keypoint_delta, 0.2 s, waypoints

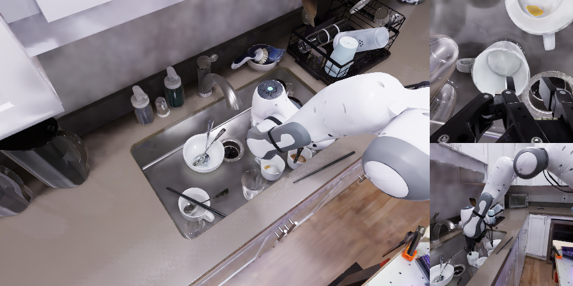R 168 910 588, 6 98 16, -75 15 -65, 34. Camera 841, 0 85 53, 100 0 0

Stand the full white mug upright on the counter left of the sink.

R497522507493503493499499499
